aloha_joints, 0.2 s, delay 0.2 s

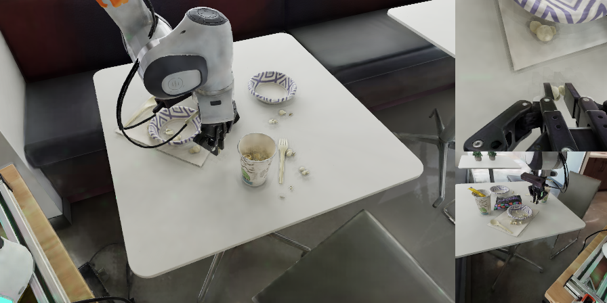R joints 15 24 -16 -134 19 159 62, 517 -23 46, 3 1 -100, 98 20 3, 20. Camera 185 -433 637, 44 49 -75, 75 -66 0
[0.269, 0.427, -0.273, -2.346, 0.325, 2.782, 1.083, 0.22]

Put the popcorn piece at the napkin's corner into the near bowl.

[0.305, 0.383, -0.310, -2.378, 0.278, 2.740, 1.134, 0.22]
